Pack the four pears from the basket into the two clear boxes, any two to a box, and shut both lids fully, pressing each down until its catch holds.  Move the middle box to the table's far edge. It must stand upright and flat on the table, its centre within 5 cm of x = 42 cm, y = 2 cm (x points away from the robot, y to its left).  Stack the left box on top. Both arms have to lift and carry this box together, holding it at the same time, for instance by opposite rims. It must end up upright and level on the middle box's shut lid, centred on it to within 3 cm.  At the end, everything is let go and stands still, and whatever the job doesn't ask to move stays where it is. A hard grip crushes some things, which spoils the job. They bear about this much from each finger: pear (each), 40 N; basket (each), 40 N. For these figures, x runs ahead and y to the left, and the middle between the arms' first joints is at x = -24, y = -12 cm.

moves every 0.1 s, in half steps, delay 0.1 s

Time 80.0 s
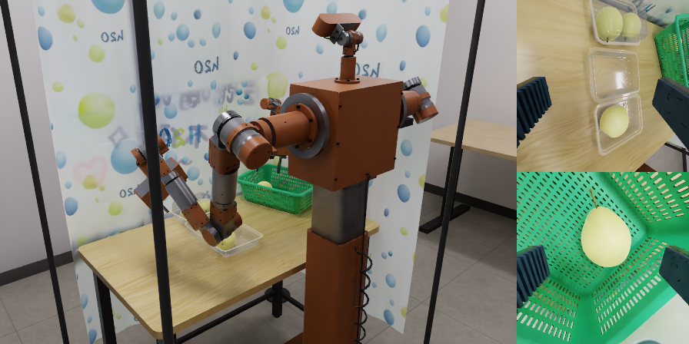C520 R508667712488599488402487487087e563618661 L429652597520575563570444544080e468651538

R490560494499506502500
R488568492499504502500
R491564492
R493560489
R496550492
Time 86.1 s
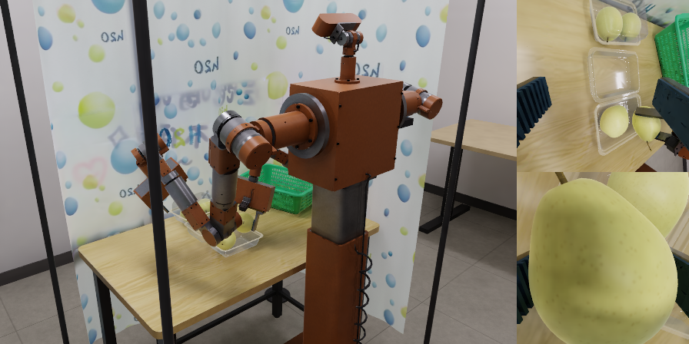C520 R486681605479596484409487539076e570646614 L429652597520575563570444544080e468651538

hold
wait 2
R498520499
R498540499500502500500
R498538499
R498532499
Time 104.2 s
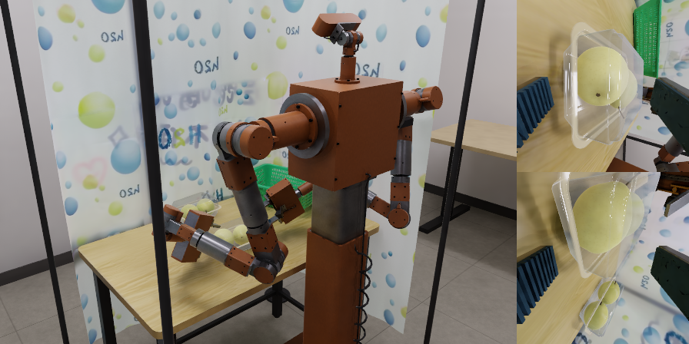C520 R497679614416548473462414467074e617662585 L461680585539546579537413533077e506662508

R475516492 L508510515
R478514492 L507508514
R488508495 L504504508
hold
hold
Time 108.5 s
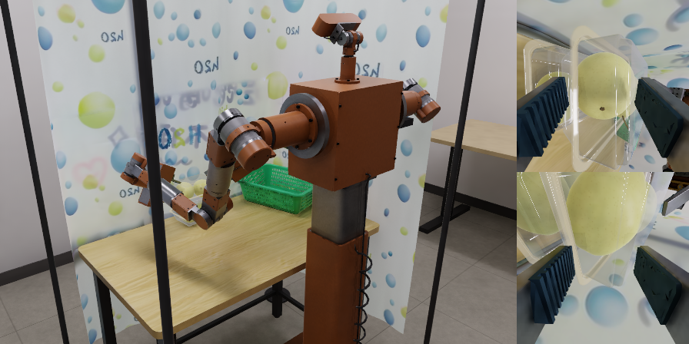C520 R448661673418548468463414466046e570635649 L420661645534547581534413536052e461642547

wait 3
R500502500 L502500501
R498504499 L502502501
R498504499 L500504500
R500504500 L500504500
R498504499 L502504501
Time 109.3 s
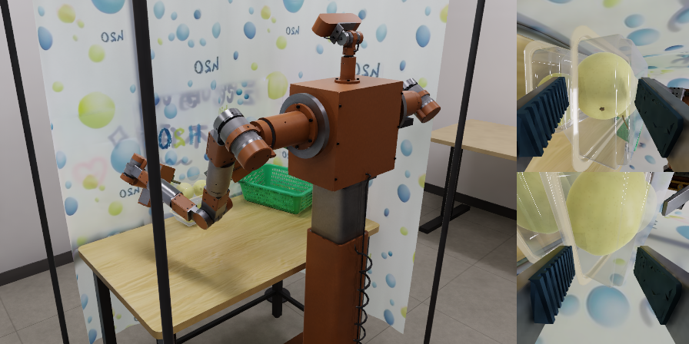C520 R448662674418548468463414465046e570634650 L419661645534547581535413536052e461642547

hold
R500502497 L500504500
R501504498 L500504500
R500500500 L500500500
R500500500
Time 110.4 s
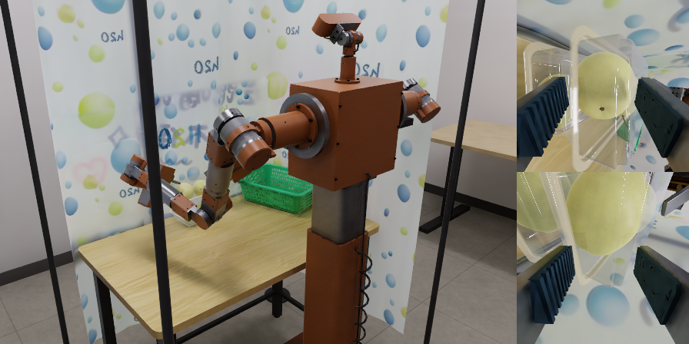C520 R447662674418547468464414465050e570634650 L419662646534547582535413535056e461642547

R500500500500500500519 L500500500500500500514
R500500500500500500507
hold
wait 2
R518492507 L493490484
R534482513 L486480467
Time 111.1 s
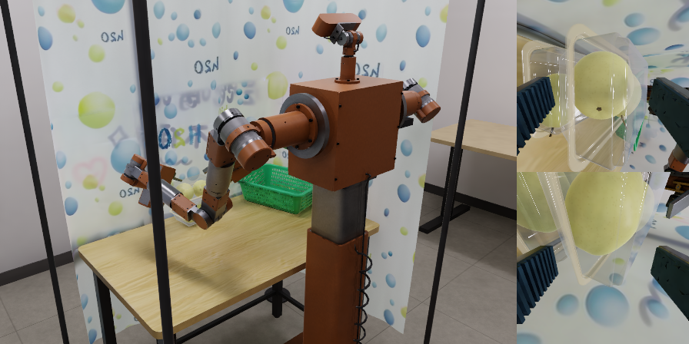C520 R448661674418547468464413465074e571635650 L420661645535547581535413535075e461642547

R541472504 L495472456
R546466489 L507466451
R546460473 L520460449
R547454464 L527454447
R535466472 L522468461
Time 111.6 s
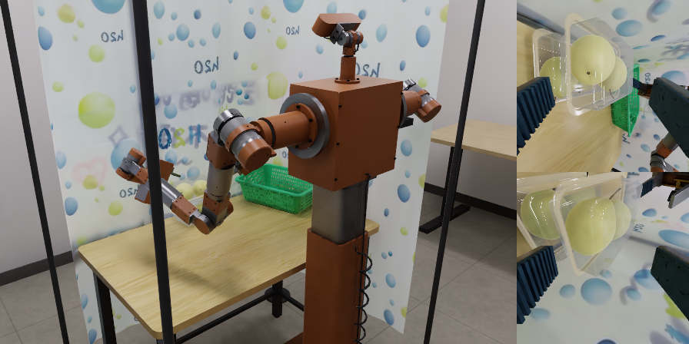C520 R459651671418547467464413466074e577641647 L422651633535547581535413535075e462645544

R523478483 L515480476
R511490491 L508490488
hold
hold
hold
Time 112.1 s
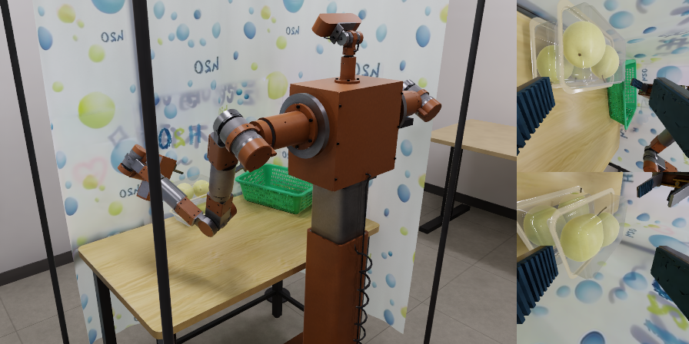C520 R464647667418546467465413466074e579644644 L425647628535547581536413535075e465646543

hold
hold
hold
hold
hold
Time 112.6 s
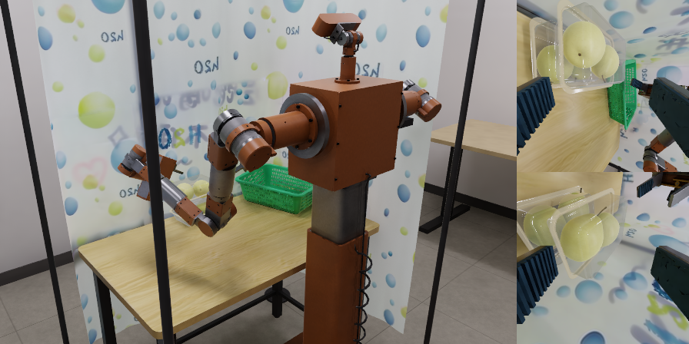C520 R464647667418546467465413466074e579644644 L425647628535547581536413535075e465646543

hold
hold
hold
hold
hold
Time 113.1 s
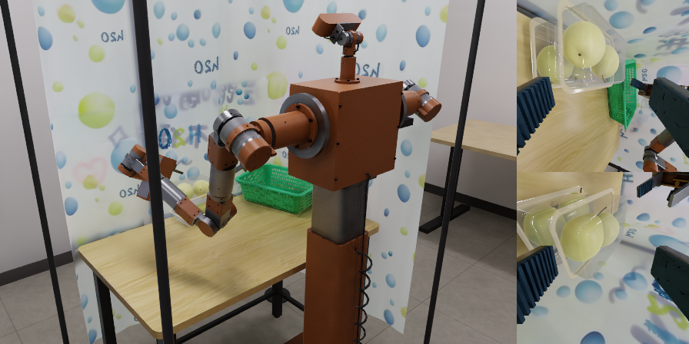C520 R464647667418547467465413466074e579644644 L424647628535547581536413535075e465646543

done
